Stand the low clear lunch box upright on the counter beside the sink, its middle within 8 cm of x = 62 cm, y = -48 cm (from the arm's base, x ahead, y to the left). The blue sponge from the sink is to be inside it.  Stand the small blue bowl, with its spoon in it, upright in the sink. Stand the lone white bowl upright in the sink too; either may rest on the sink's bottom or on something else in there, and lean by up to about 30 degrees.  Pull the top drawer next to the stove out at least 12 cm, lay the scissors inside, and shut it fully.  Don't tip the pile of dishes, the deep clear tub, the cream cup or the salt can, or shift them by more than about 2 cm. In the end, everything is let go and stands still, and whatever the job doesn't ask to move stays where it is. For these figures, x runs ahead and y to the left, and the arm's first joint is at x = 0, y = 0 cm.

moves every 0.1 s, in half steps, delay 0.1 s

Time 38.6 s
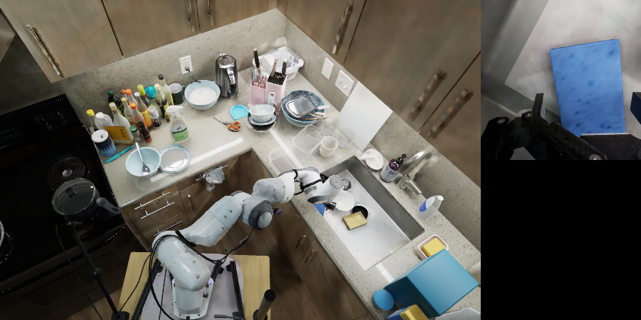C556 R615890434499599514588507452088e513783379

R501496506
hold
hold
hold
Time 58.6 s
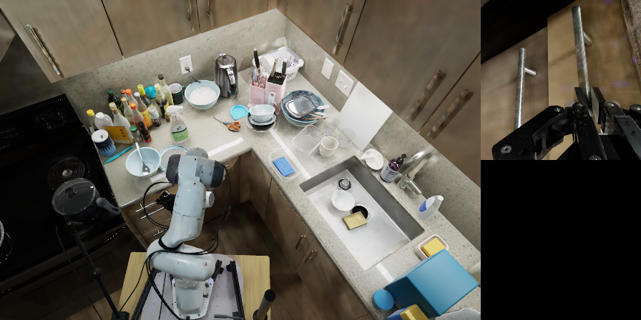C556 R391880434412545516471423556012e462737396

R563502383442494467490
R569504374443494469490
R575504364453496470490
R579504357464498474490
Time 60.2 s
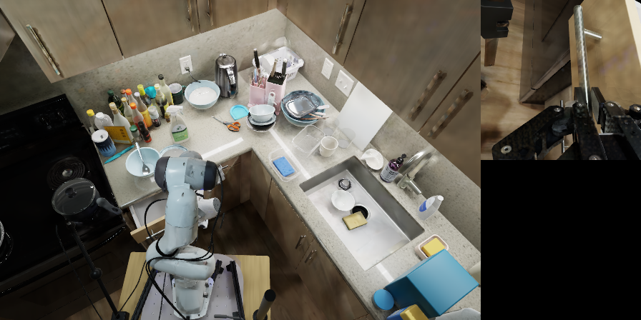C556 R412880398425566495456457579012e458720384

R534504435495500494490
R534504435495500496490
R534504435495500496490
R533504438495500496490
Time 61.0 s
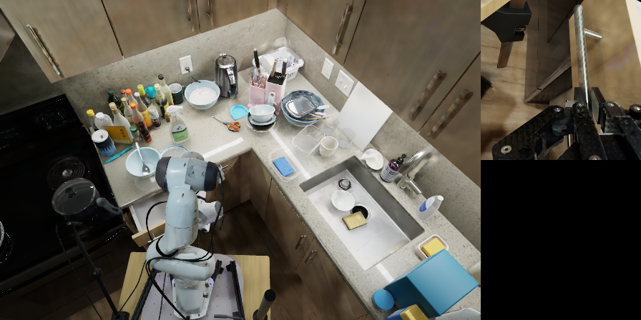C556 R414880393426567495456457579012e459720383

R522504455495500496490
R522504455495500496490
R522504455495500496490
R522504455495500496490
R522504455495500496514
R522504455495500496513
R546482458495500496513
R566460461495498496510
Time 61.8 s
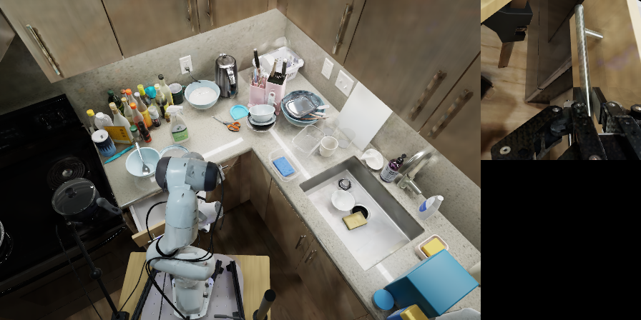C556 R415880392426567495456458579020e459719382

R571424492506494495531
R571390524517492493530
R554362555527488491530
R531344572534486491521
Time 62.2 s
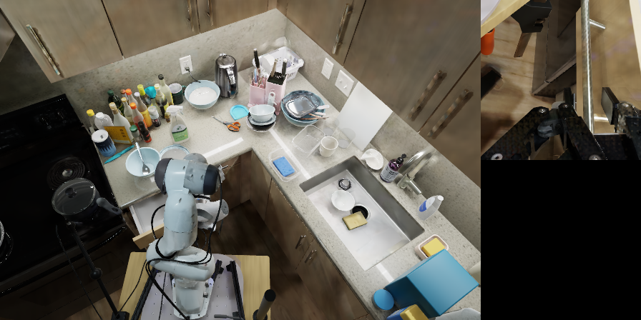C556 R424875392429570494450457575040e460714376

R515338576536482490511
R508338571537480489500
R505344565536480488500
R504350563535478489500
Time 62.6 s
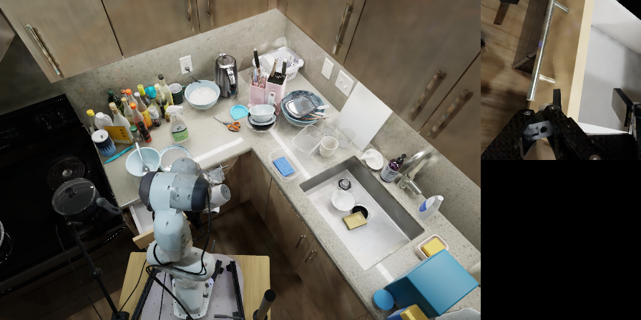C556 R429856407434575502442447561056e454703355

R507362566535476489500
R511370573534476487500
R515392576531478486500
R515412576528478488500
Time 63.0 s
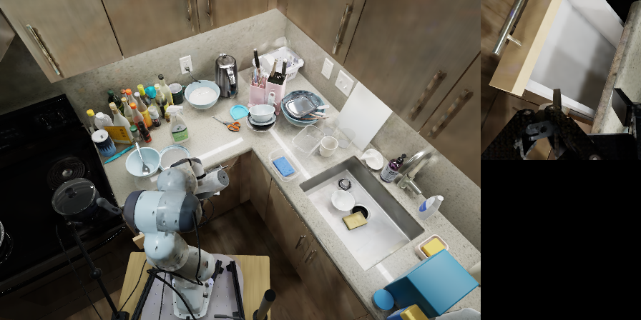C556 R432838420439578510432441543056e448698339

R515430571524480490500
R518448574521478489500
R525460577520478487500
R530468584520478487500
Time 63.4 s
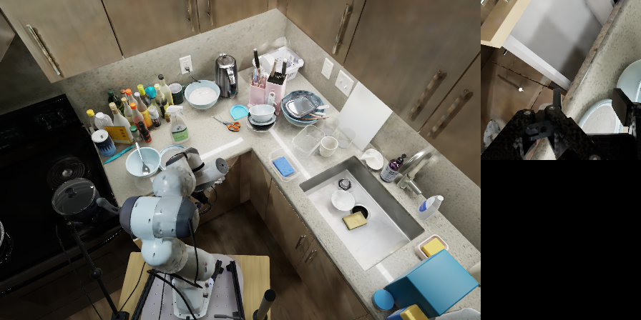C556 R435828432443580516425441528056e447698335

R536480590519478485500
R537488593519478485500
R540494594519478485500
R541498596519480485500
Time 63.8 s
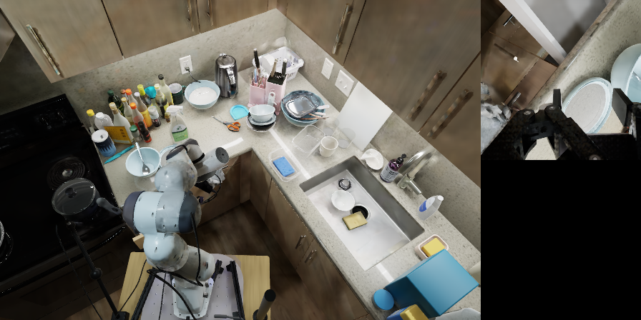C556 R439824444447582521419444515056e449698340

R544498597519480485500
R544496597518480484500
R545494598518478484500
R545494598519478485500
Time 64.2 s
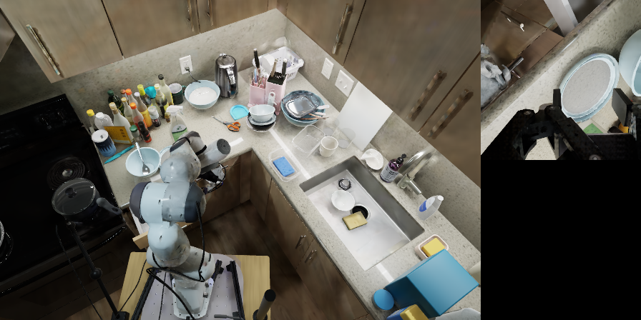C556 R444823457452584525414449502056e451700348

R543492599519480485500
R546494600519480485500
R546494600519480485500
R544492601519480485500
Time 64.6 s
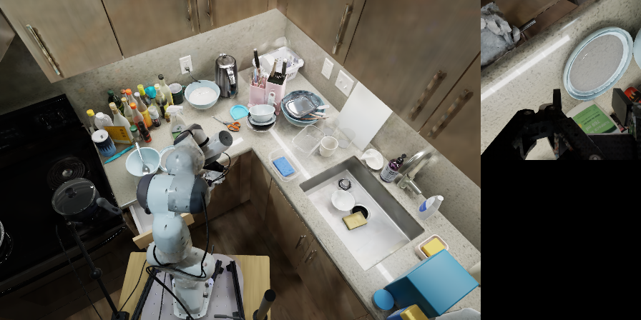C556 R450822471455584530411456489056e454703356

R544492601518478484500
R545492603518478482500
R545492603515478481500
R547492602515480481500
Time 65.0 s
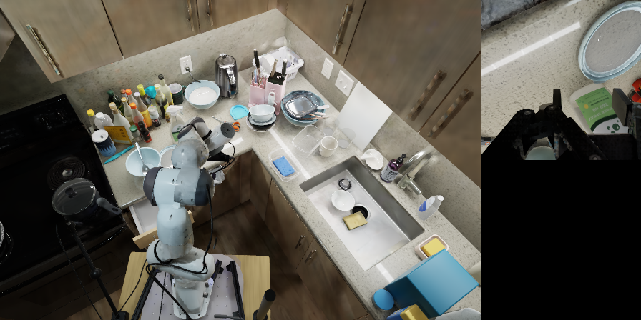C556 R455821485459585534409465477056e457706364

R547492604515480481500
R547492602515480481500
R547490604516480478500
R547490604516480478500
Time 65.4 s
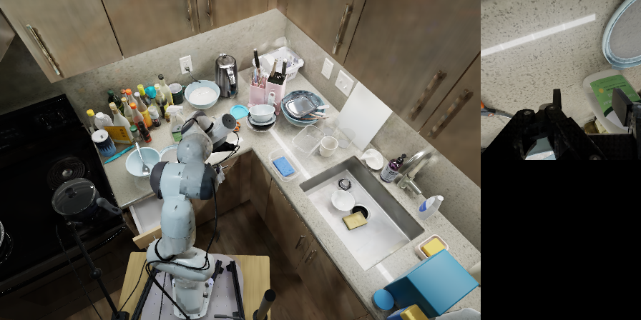C556 R460820496463585537409475469056e459710371

R546490605516480478500
R544490606516478478500
R545490607515478476500
R545490607515480476500
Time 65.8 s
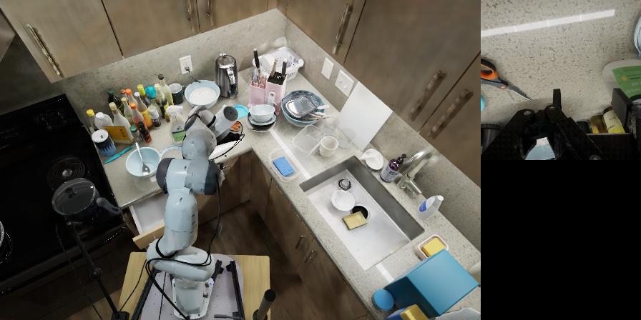C556 R466819511469586541410488458056e461717380

R545490607515480476500
R544490610516480478500
R546490609516480478500
R546498609516480478500
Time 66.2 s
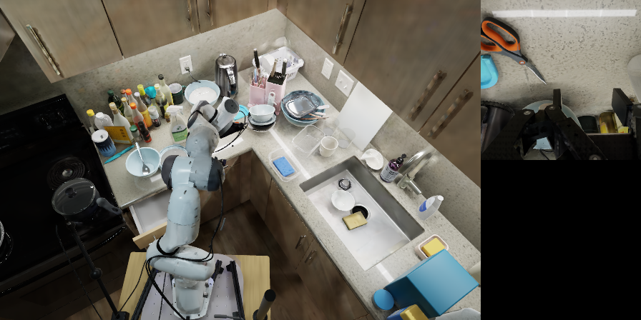C556 R472818525474585545414500449056e463725387

R546504609515480476500
R542510607513482477500
R536534594510486484500
R527554581507488487500
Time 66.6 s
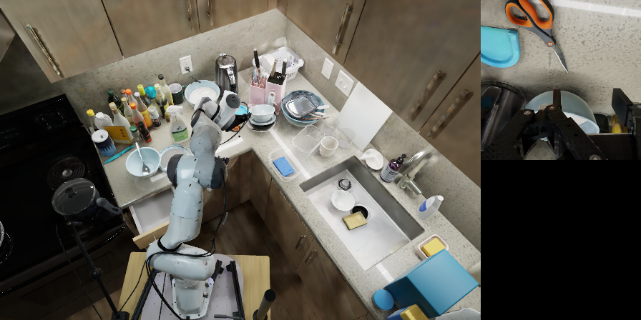C556 R477820539478584550418513444056e465736395

R523570569504490491500
R522574559501492493500
R520568551501494493500
R516556544500496496500
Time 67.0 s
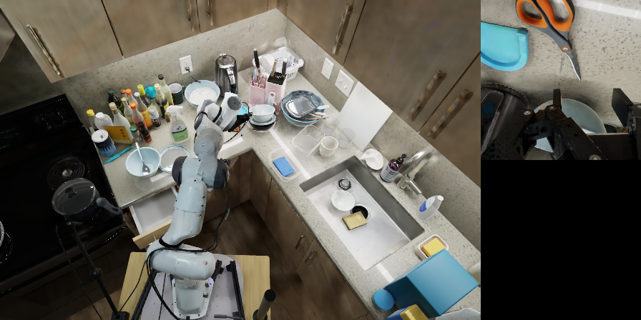C556 R479831547479583552421516441056e466749402

R514542536
R512526528
R512516523
R512510519
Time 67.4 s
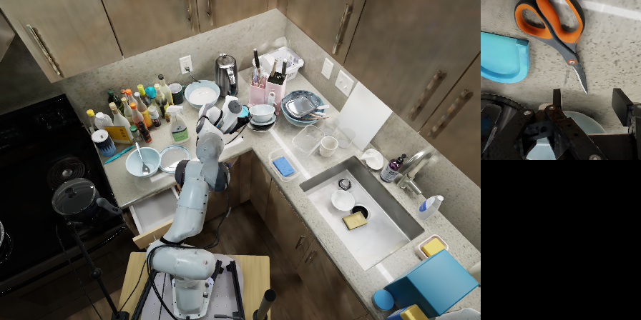C556 R480840551479583552421517441056e466761405

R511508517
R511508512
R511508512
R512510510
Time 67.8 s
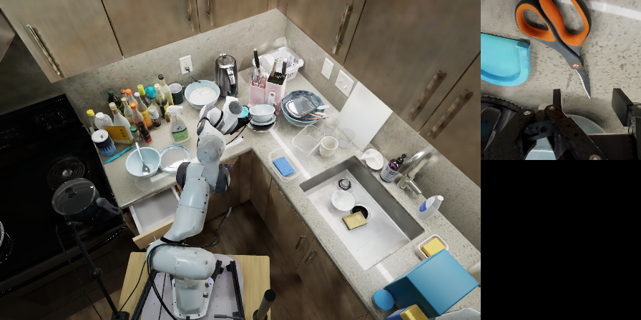C556 R480843553479582552421517441056e466766406

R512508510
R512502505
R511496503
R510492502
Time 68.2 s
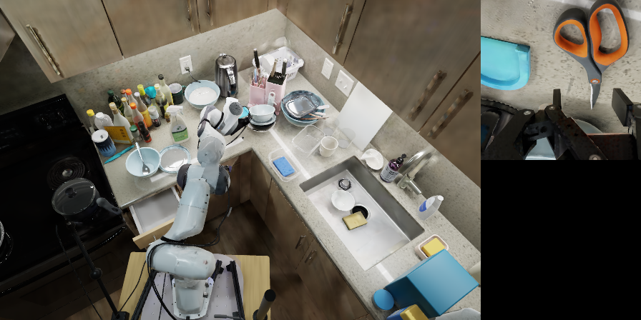C556 R480845554479582553422518440056e466770407

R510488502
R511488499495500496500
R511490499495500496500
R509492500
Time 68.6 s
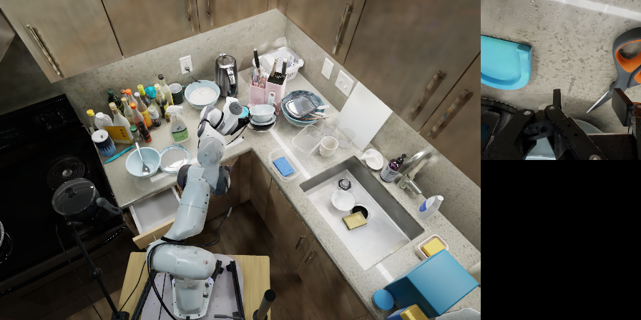C556 R480845554479583552422518440056e466772407

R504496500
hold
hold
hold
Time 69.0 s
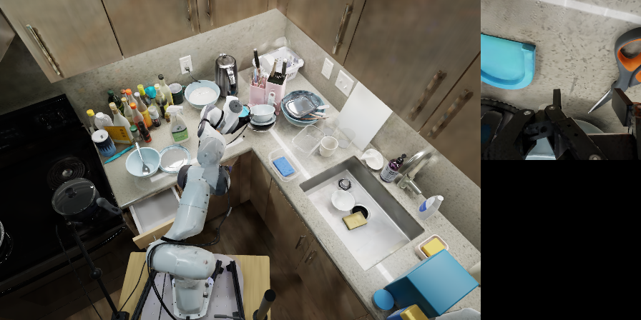C556 R481844554480584551422518440056e466772407

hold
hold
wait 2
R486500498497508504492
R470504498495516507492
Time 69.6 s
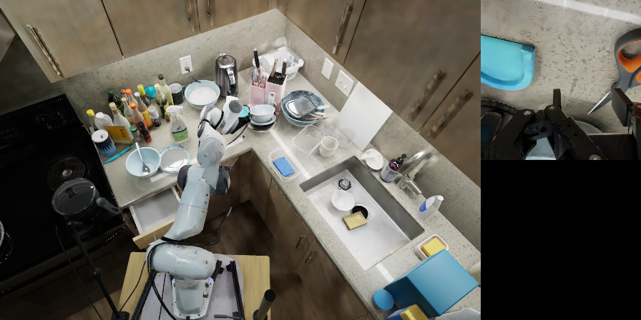C556 R481844554480584551422518440055e466773407

R445508499489528510495
R428510497487536514500
R426512496485538515500
R431512493487538514500
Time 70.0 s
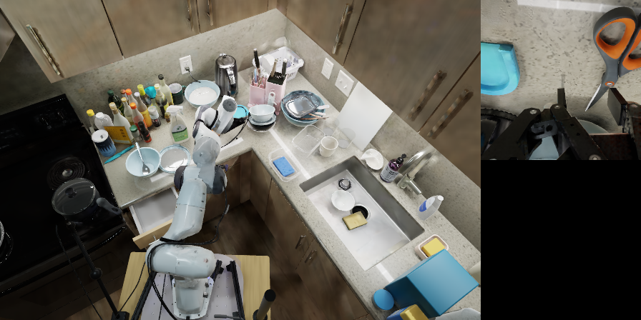C556 R473845555482585549414510450048e462773408

R455514492489530510500
R475516491492524506500
R494524489496516505500
R508532489496510502500
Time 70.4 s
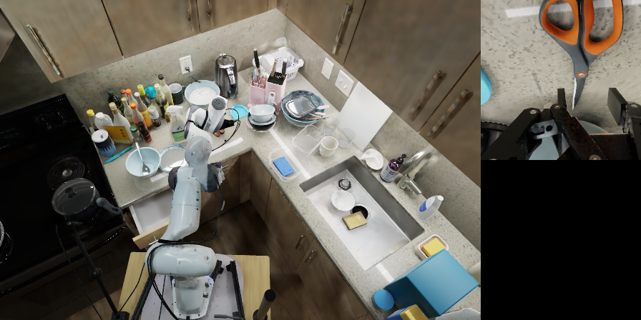C556 R464847555484587547407504462048e457773409

R512540489
R511544492
R508540494
R507534496
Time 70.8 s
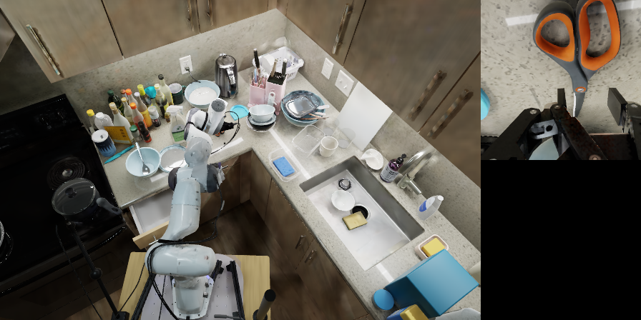C556 R464852554485588545407502464048e456774409

R506528499
R504522500
R505520502
R505520502
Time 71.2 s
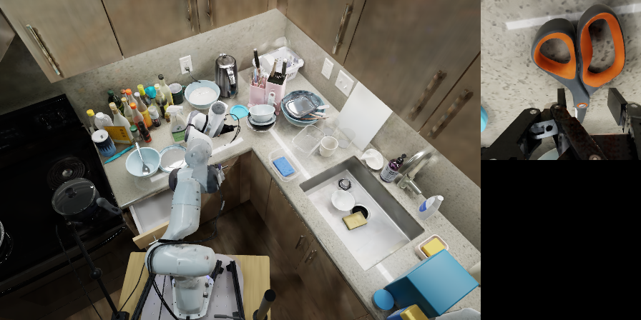C556 R465856553486588545406503465048e456776409

R504516503505500502500
R504512503505500502500
R502508504
R502508504
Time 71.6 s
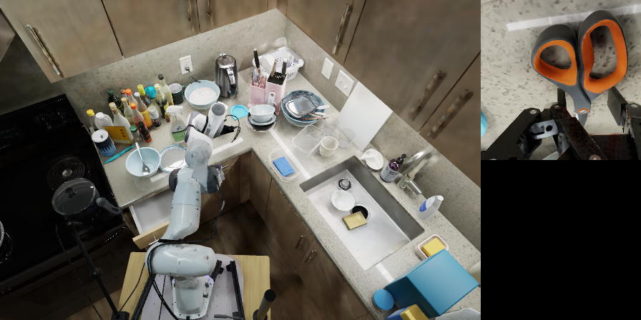C556 R465858553486588545406503465048e456777409

R502508504
R502508504505500502460
R501508502504500503460
R499508498504498503460
R500510496501498502467
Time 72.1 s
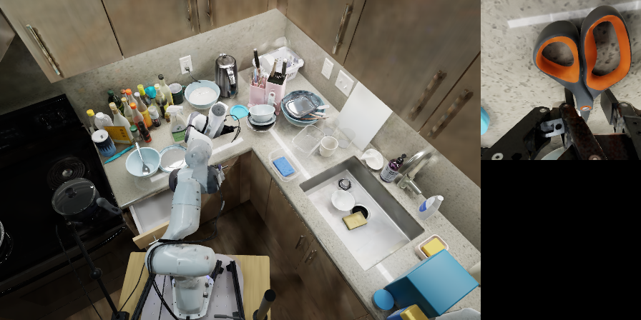C556 R465857554486588546406503466034e456777409

R502510495501498502472
R501512493498500501472
R501512493498500501472
R500512491
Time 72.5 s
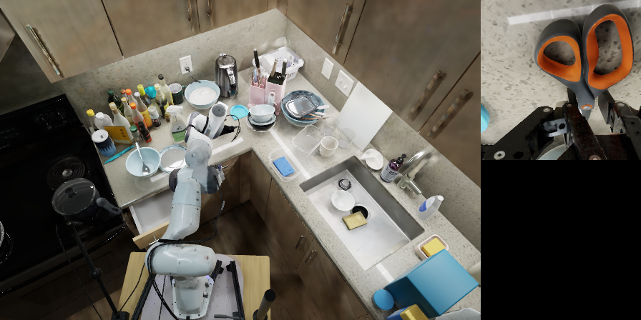C556 R465857554486587548406504465028e456777409

R500512491
R500512491
R500512491
R500512491
R501502481496490502490
R503492471496478502490
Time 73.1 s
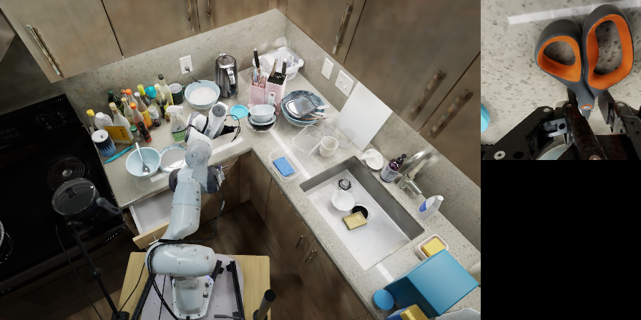C556 R465857554486587548406504465028e457777409

R505478457496464502490
R508464442495454503490
R512440415494450501476
R511416391492448502476
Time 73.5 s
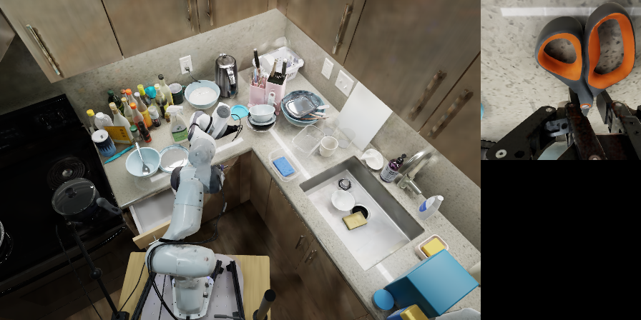C556 R467857551479586546413506451025e460772408

R501408377490454503476
R490406370490462503490
R483414369490468503490
R474432364488478502490
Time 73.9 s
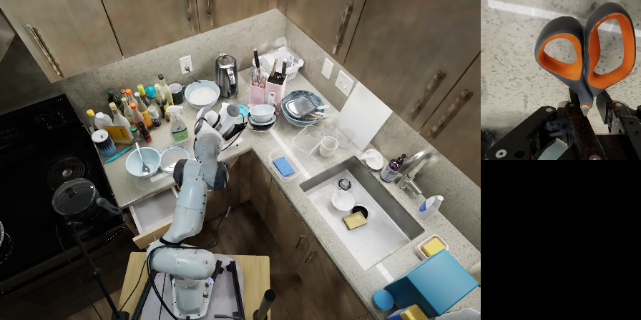C556 R471850542472586541424506435025e465758405

R470446360487484500490
R470454360486488498490
R471456362487492498490
R473454367489494497490e492380421
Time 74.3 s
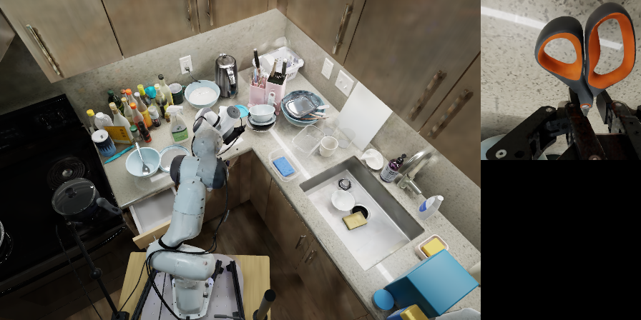C556 R468845525468589533431502428024e465740398

R477456370491496496490e491388419
R478456372493498495490
R480458371492498493490
R479458373492498493490
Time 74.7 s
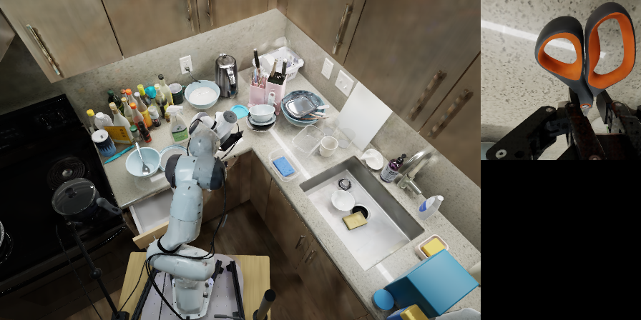C556 R464843512468590529432500427024e464730391

R475458375492496493490
R474458376492496493490
R475458380494498492490
R474458381494498492490
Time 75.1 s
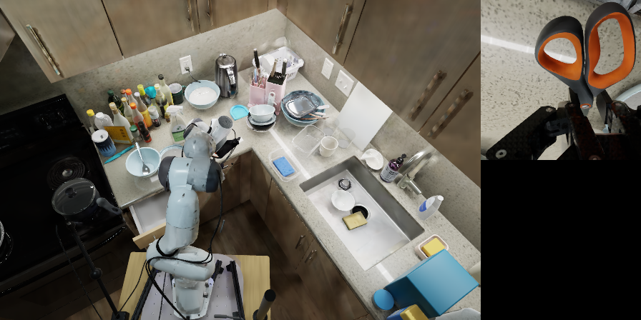C556 R460841495470592524433497426024e461719382

R472458382494498492490
R469460385494498492490
R466460387494500492490
R464460388493500490490
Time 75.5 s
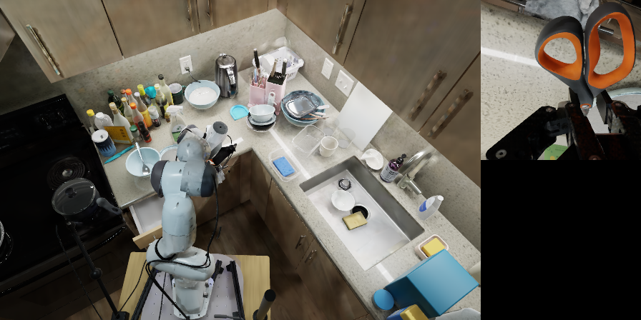C556 R456839481471594520435496425024e458712373

R463460391493502490490
R461460392493502490490
R461462392493502490490
R462462393493502490490
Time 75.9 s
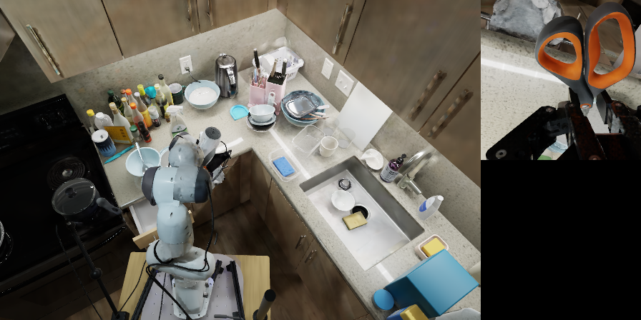C556 R450838467473595515436494424024e454706364

R461464394493502490490
R461464394493502490490
R461464396493502490490
R461464396493502490490
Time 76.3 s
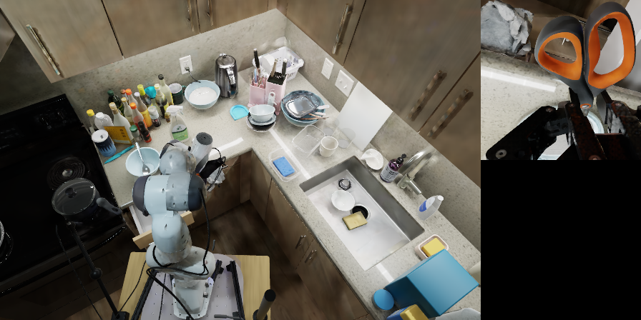C556 R444836455475596511436492423024e451702356

R461464394493502490490
R461464394494502492490
R461464392494502492490
R461464392491502491490
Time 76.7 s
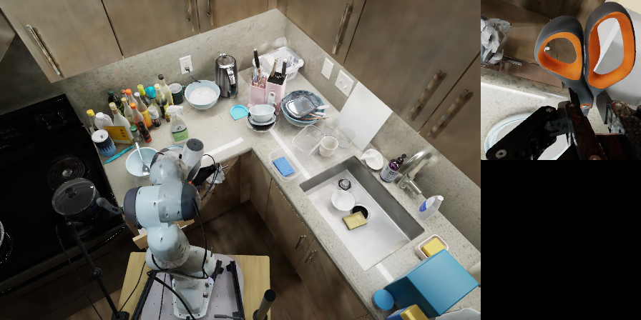C556 R437835441478597508437491423024e447699344

R461464392491502491490
R459474395491500491490
R458484398492500489490
R459492404492500489490
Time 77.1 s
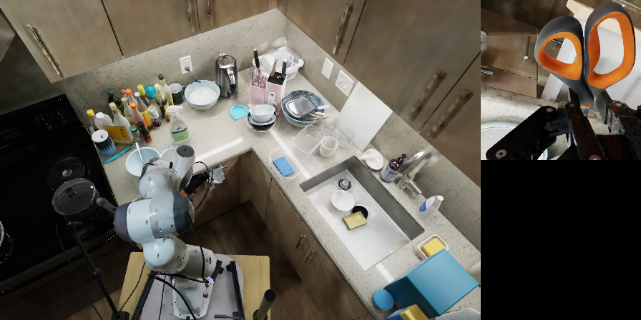C556 R430833428480598503438490422024e443698333

R458514416493498486490
R458532429492496484490
R464538444493496483490
R466552461495496482490
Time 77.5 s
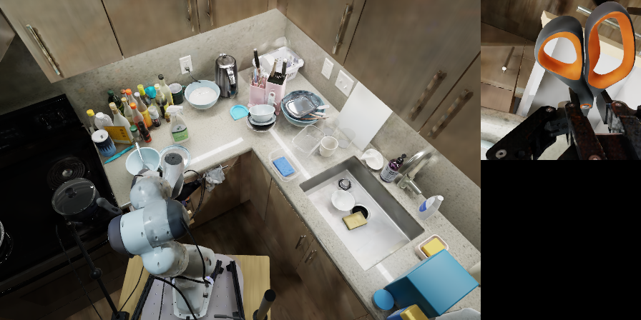C556 R423836417484599498440489421024e441698327

R466564473495494482490
R466566482496496484490
R463574485494496485490
R460580487494494485490
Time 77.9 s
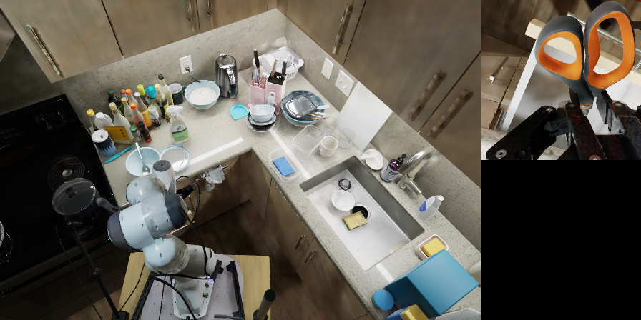C556 R417846411493600495443492418024e440698334

R461574491495496487490
R455572508496496493490
R448570525
R454556533499500503490
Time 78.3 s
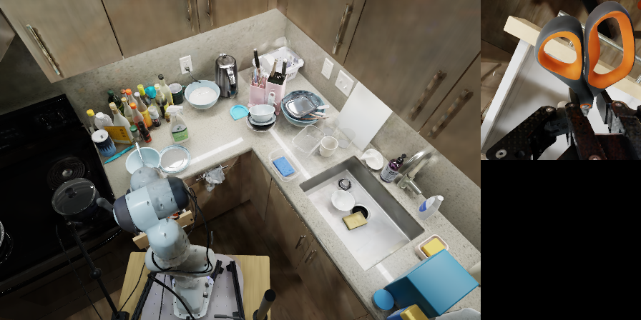C556 R412858407500600493448494415024e440701348

R453550552501504511490
R452544568504504516490
R467530562505506513490
R465534568506504515490
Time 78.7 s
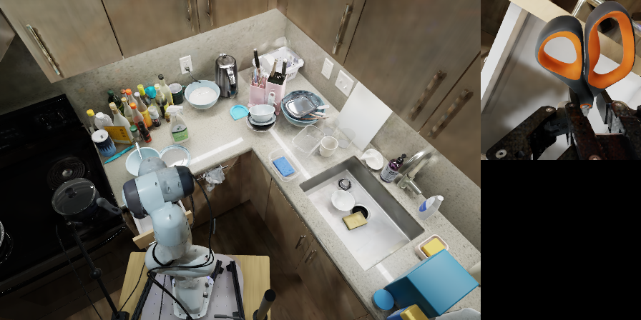C556 R405864411496600494449492414024e442705361

R464538573506504520490
R471552565508502523490
R480564556508500523490
R490552537505500518490
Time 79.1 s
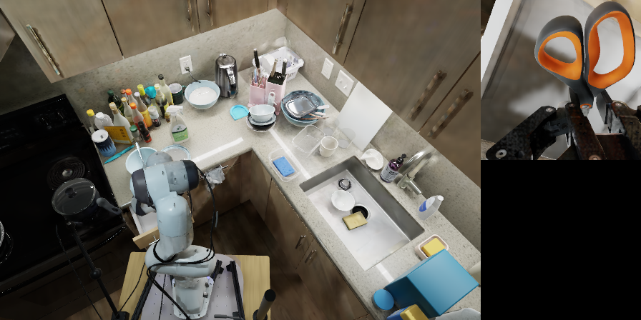C556 R399870420485599498448490415024e444712373

R493552526504500516490
R496546522505500513490
R498540522506500512490
R501532520505500509490
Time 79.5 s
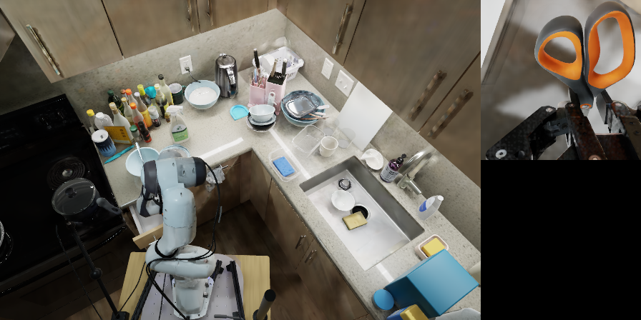C556 R398879422476597500449487415024e449719383

R503528519504498507490
R504522521504498507490
R504520521505498506490
R504518521505500504490
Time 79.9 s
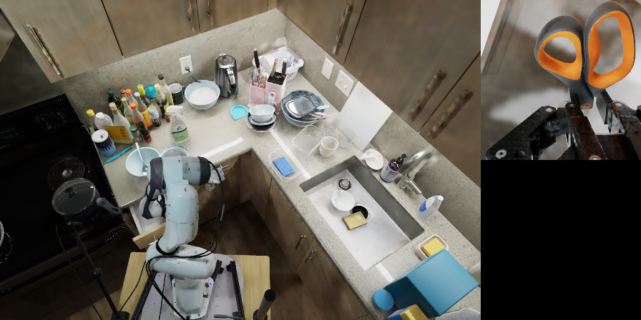C556 R397883422472596501449486415024e452725389

R505518518503500505490
R504518516503498505490
R506514515
R506510515
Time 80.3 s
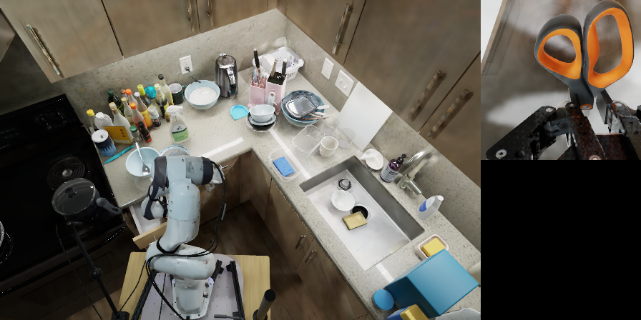C556 R397886423470595502450486415024e453728391

R505504513
R505500513
R505498513
R505496513
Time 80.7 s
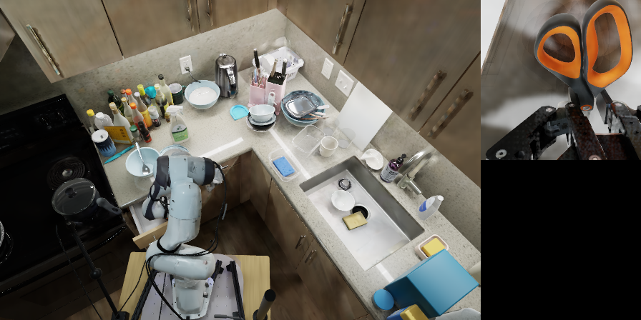C556 R397887423469595502450485415024e455730393

R506498512
R506498508
R504500503
hold
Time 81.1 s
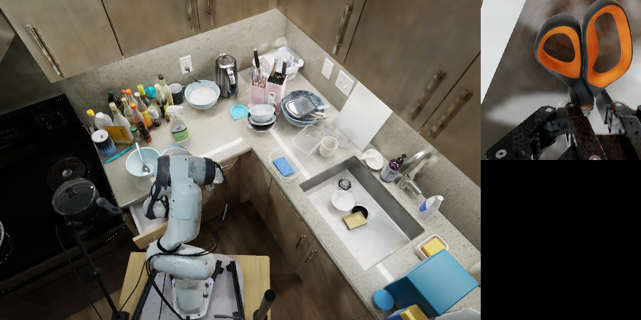C556 R398887425469595503451487414024e455730393

hold
hold
hold
hold
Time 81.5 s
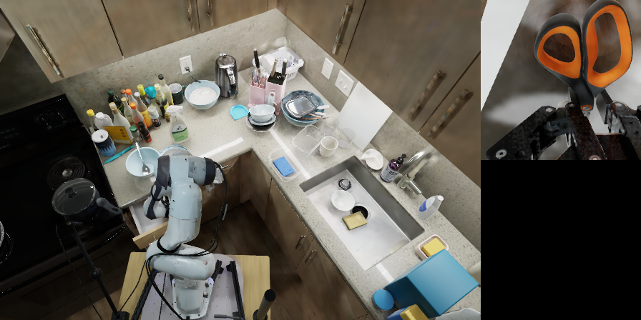C556 R398887425469595503451486414024e455730393

R499500498500500500515
R499498498500500500515
R504468498500500500515
R510438497499502498506
